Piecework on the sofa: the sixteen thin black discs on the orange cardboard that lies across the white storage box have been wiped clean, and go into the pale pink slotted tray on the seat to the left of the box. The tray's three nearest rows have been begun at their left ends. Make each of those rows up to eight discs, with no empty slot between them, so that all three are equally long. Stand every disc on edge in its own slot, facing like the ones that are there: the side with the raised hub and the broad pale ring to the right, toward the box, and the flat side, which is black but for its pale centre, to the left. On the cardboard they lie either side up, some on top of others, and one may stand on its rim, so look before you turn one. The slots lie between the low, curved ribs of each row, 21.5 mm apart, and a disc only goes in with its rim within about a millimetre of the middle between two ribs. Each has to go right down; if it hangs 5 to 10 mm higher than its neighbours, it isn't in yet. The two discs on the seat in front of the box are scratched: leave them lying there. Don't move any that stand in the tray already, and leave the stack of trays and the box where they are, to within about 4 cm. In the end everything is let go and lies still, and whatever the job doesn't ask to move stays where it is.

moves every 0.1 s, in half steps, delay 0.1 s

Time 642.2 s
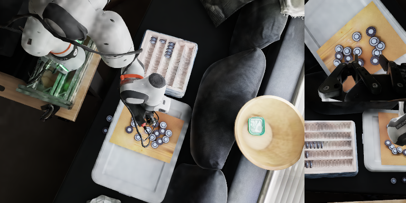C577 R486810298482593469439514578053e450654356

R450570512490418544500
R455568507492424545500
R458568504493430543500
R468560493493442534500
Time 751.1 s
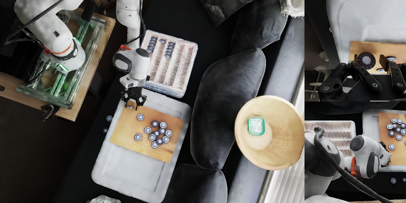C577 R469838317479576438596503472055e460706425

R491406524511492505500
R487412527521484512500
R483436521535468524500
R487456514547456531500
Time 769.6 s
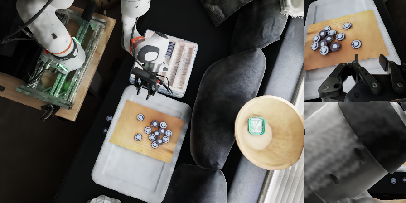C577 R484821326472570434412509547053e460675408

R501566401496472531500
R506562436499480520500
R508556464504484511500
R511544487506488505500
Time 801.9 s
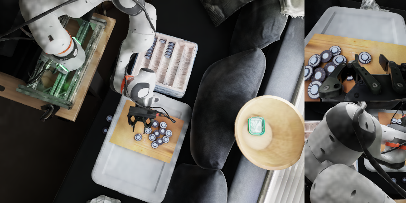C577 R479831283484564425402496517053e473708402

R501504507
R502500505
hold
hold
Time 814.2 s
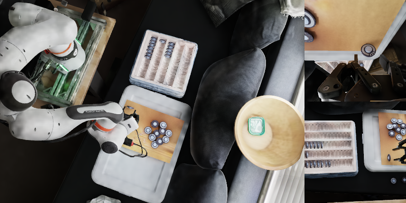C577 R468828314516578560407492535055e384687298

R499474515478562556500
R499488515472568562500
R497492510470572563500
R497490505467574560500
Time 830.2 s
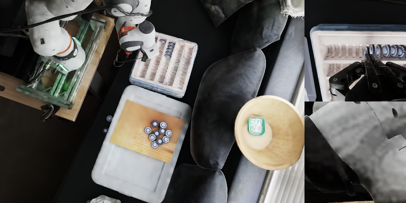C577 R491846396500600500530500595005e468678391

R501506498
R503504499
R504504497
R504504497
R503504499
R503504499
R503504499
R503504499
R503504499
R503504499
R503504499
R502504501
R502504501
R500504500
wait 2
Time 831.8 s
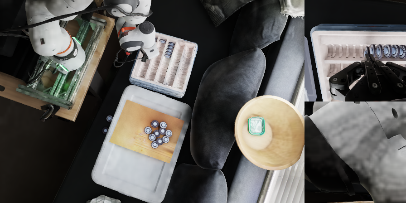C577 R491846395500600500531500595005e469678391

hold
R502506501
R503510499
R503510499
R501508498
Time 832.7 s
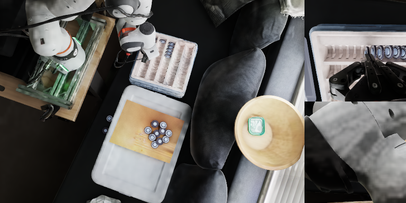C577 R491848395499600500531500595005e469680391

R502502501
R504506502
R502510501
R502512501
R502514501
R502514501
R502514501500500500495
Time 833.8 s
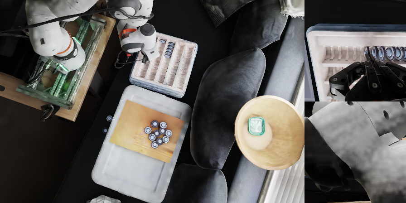C577 R491851395498600500531501595005e471683391

R502520501
R502514501
R502510501
R504504502
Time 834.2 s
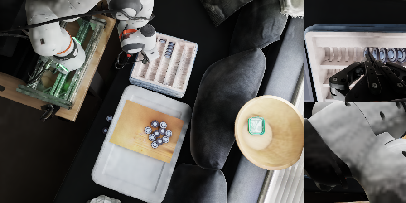C577 R491853395498600500531501595005e471685391

R504502502
R504502502
R504502502
R504502502
R504502502
R504502502
R504502502500500500514
R504502502500500500506
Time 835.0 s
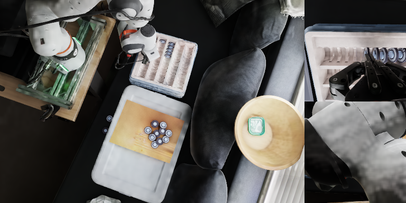C577 R491854395498600500531501595006e471685391

R504502502500500500505
hold
hold
hold
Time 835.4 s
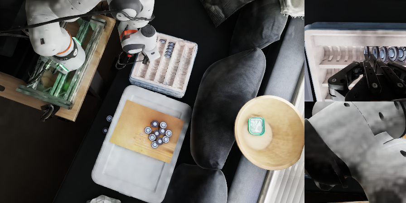C577 R492854395499600500531501595011e471685391

R496498500
R496498500
R496498500
R496498500
R496498500
R496490500
R496480500
R496464500
R496446498500502500500
R496428480504514497500
R495418464504524495500
R493418435511544490500
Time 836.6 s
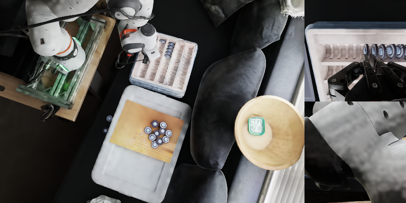C577 R492850394500600500533500595011e470682389

R493422412516560485500
R493432390522578482500
R492442377527588480500
R493446375531590482540
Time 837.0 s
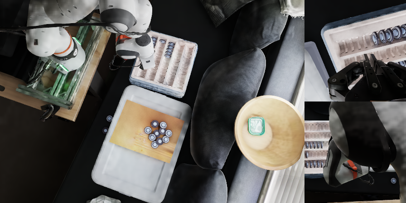C577 R493842381508600506557491581011e468676371

R496446383534590481540
R500446389536588484540
R502446394538586485530
R504448395542584487520
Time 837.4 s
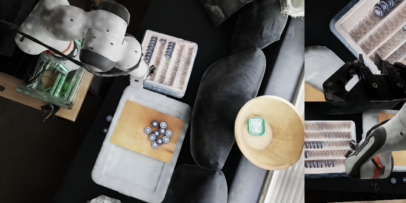C577 R492835358523596515587473541042e455675335

R505450396544582486511
R503454397549580490500
R503458397553578492500
R508460395556578494500
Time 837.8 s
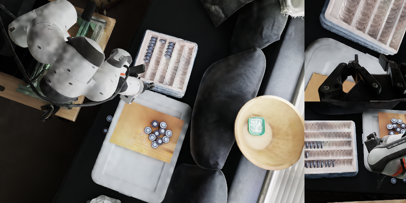C577 R492828339536590523593464497053e430676311

R514462392556576494500
R518470389560574495500
R520476388563572494500
R524492381566570496500
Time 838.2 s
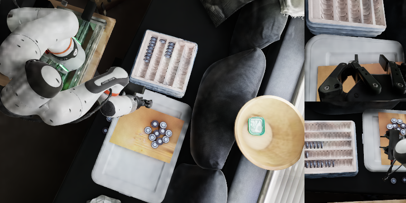C577 R491823323546584529585467459053e402681300

R525504373570570498500
R530520372569566500500
R534532374569562500500e442614486
R538540403557548501500
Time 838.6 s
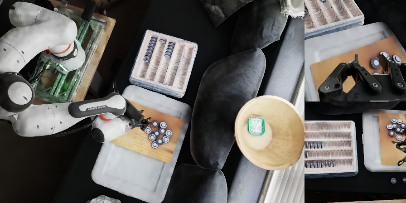C577 R491823303557574536565485426053e381692297

R539544428547538500500
R539538465531524499500
R535532492521514501500
R527520508513506502500
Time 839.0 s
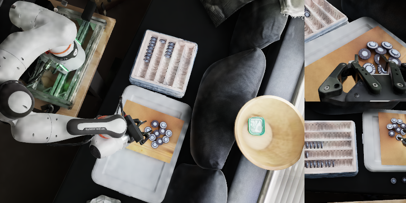C577 R494829291565566538551500414053e377703296

R520510514507500503500
R513506511506500505500
R508502506505500504500
R505504504504500506500
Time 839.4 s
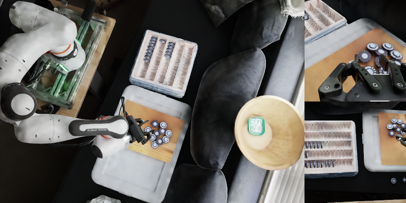C577 R496830292566564539550501413053e378707295

R503504504505500507500
R503504504505500507500
R502504505505500504500
R498504504
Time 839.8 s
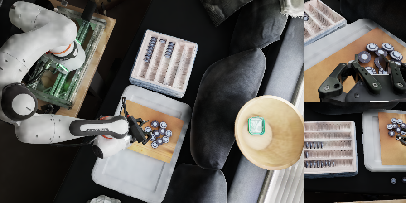C577 R497830292566564539550502413053e379707295

R496504503
R493504501
R493504501
R493504501
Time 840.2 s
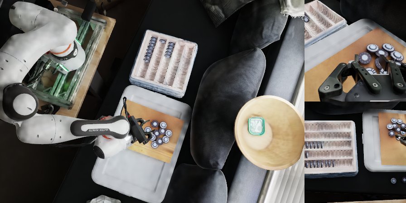C577 R497830292565564540549504413053e379707295

R495502502
hold
hold
hold
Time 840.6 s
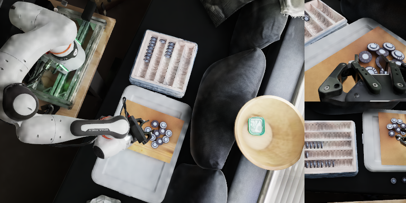C577 R497831292565565540550504413053e380707295

R508506506499494502500
R519516511497486501500
R533528518497478501500
R546538520496474498500
R548538516496476498500
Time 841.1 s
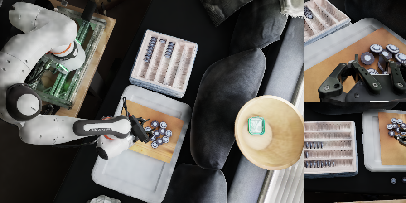C577 R499833295560565546558504418053e384708294

R545538513497478496500
R529528505498488495500
R514518498498494495500
R505510494499498493500
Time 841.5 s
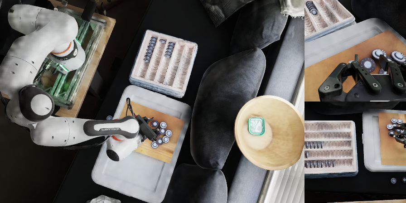C577 R503836297556566550564504423053e391710293

R502508496499500493500
R504510497499500493500
R504514500499500493500
R506520501499500493500
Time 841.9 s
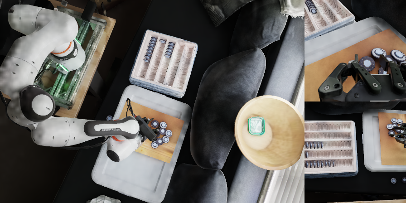C577 R503837297556567550564504423053e391711293

R507526499499500493500
R506528501499498493500
R505526503499498493500
R505520503499498493500
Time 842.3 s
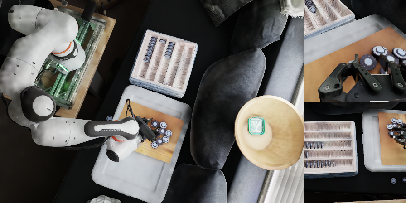C577 R502839297556566550563505423053e391712293

R508514502497498492500
R509510500497498492500e507510499
R509508500497498492500e509508500
R509506500498498495500
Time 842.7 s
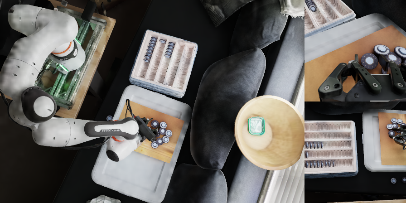C577 R502840297556566550564504423053e391713293

R509506500
R509504500
R507502499
R503502499
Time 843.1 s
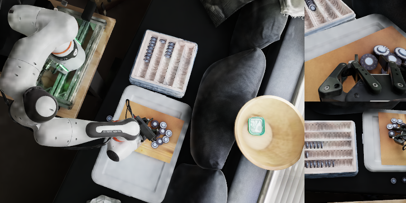C577 R503841297556566550565503424053e392713293

hold
R500502500501502498460
R500500500501502498460
R502500501501502498460
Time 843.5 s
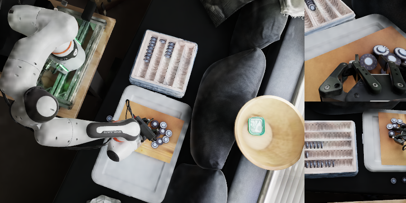C577 R503841297557565550565502424046e393714293

R500500500500502500460
R500498500500502500460
R500498500500502500460
hold
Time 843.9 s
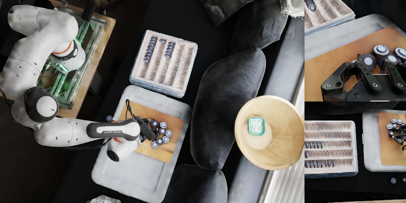C577 R503841297557565550565502424041e393714293

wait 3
R500482500496500500490
R500466500492500503490
R495444502480496508490
R487426509473492514490
R465428523457486524490
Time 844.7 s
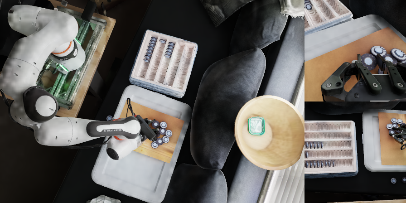C577 R505839296558567546563498422041e393710294

R445438536443482535490
R422460551428478548490
R406476557420476555490
R409478552425476555490
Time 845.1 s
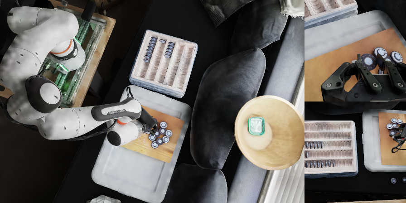C577 R497836302544586526570485430041e409691299

R433462528437480543490
R442452519436482540490
R438452519433480543490
R425460526428478550490e715446798
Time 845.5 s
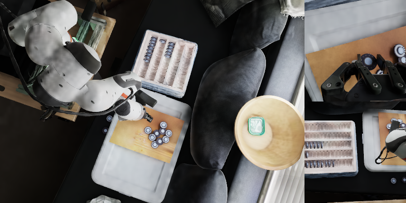C577 R488836308522598501580482443041e440675319

R422464538421476558490e707484865
R423462545417472562490e681528941
R427462545417472562490e634564970
R445458531422474556490e587580949
